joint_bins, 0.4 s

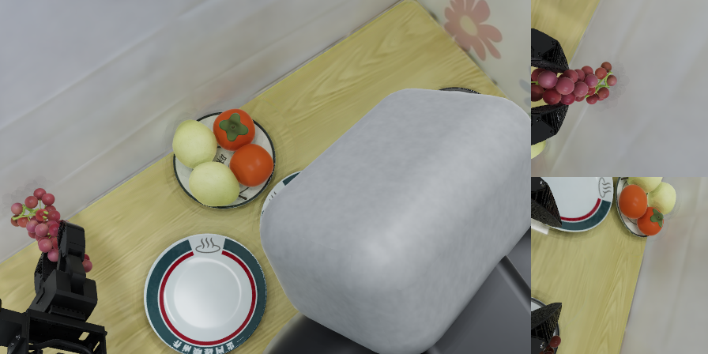R joints 60 -48 -8 -144 -34 27 -14, 263 -248 92, 68 21 -70, 36 -93 7, 92. L joints 34 18 21 -139 78 41 30, 387 263 170, 82 -15 -56, 23 -80 55, 37. Camera 65 112 1035, 27 -16 -95, -51 -86 0

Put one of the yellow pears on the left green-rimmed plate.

25 139 212 119 135 211 106 255 128 128 128 128 128 128 128 0
